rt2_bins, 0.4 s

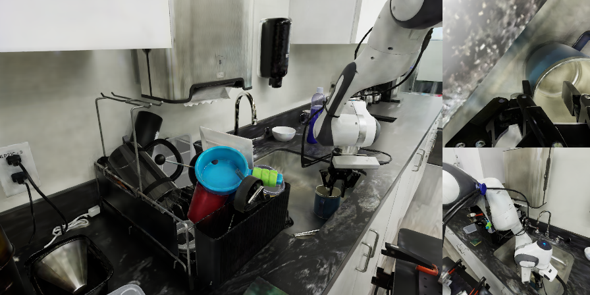R 383 -401 -55, 0 1 -100, 86 51 0, 40. Camera 254 534 465, 53 -77 -37, -83 -56 -1

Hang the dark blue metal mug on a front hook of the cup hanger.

0 128 128 128 128 128 128 139
